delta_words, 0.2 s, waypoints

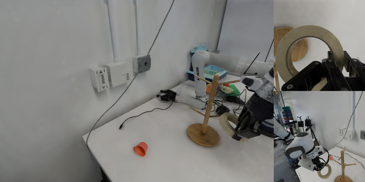R 338 375 351, -19 97 13, -48 2 -88, 21. Camera 574, -2 46 89, 100 5 0

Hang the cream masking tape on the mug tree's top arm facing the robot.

R right 40 up 50 away 2 tipaway 7 cw 1 tipleft 12 close 21
